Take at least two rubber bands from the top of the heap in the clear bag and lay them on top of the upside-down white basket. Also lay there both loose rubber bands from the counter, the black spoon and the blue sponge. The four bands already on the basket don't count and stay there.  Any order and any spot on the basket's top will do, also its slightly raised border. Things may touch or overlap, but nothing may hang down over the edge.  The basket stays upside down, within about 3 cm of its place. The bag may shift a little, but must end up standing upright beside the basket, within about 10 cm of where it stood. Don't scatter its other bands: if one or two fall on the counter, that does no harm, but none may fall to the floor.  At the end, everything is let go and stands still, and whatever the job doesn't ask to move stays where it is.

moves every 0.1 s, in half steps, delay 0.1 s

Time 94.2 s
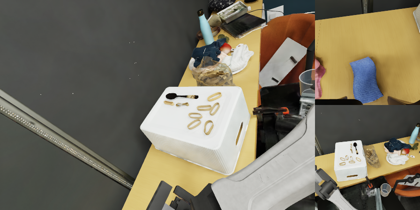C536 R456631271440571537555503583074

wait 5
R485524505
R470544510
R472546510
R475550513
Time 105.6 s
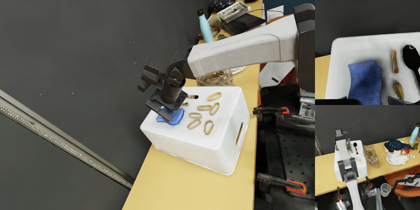C536 R464601353444573539560504580075

R569416466
R562440471
R549458475
R531472485
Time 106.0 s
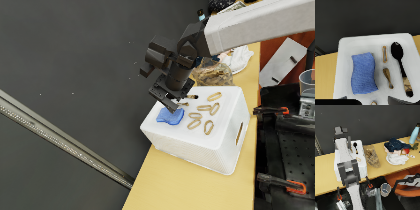C536 R474589348442571540560504580075

R527476487
R527476487
R529472486
R525466487
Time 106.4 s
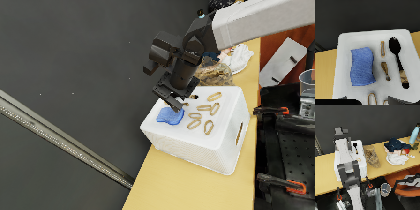C536 R478589346444573539560504580075

R521464489502502506500
R521468489
R521472489
R523476488
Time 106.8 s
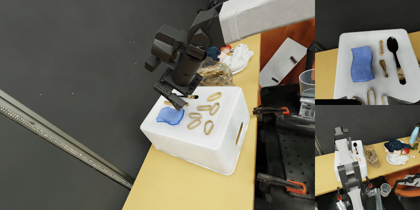C536 R481586345443572540560504580075

R518478490
R513480494
R511482494
R509484495
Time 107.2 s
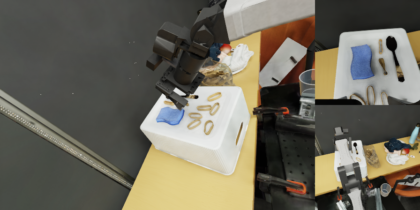C536 R482586344443572540560504580075

R509482495
R509480495
R507482496
R505488496
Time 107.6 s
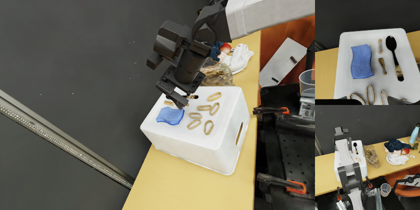C536 R483584344442571540560504580075

hold
R499506498
R500508500
R500506500
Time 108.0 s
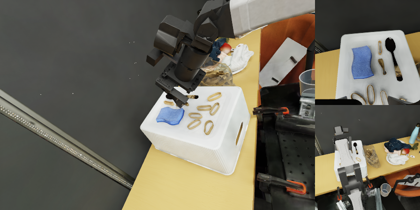C536 R483583344441570540561505579075

R500506500
R500506500
R500506500
R500504500
